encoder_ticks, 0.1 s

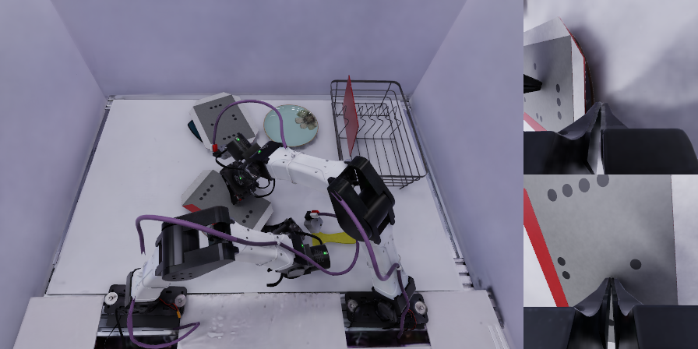R joints 49 125 95 -34 -15 9, 280 100 46, 8 50 -86, 70 -64 -31, 0. L joints -79 122 73 -39 -57 -31, 200 -4 21, 83 14 -54, -35 -62 -70, 0. Camera -129 14 855, 52 1 -85, 3 -100 1
2603,3467,3132,1665,1875,2155,0,1148,3434,2878,1608,1400,1700,0

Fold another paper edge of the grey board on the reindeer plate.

2608,3484,3115,1641,1891,2150,0,1131,3432,2878,1572,1303,1705,0
